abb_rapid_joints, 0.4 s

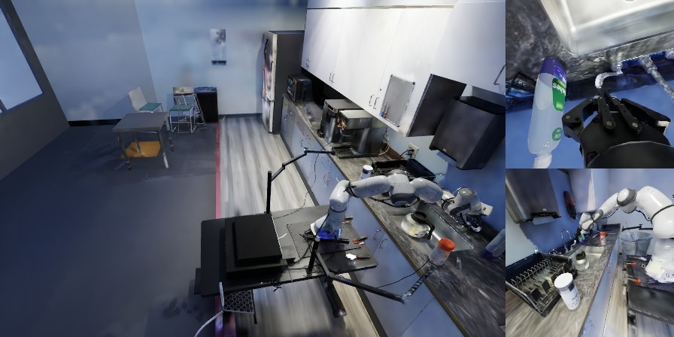R joints -44 49 30 -80 -27 161 11, 827 -289 154, 64 -9 -77, 30 94 14, 10. Camera -796 -1037 1280, 16 81 -56, 98 -19 0
MoveAbsJ [-44.1,48.7,30.5,-79.8,-27.4,160.9,11.3], vmax, fine, tool0;
g_MoveTo 10.2;

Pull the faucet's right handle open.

MoveAbsJ [-38.8,60.8,31.3,-60.0,-29.8,153.8,-2.6], vmax, fine, tool0;
g_MoveTo 0.4;
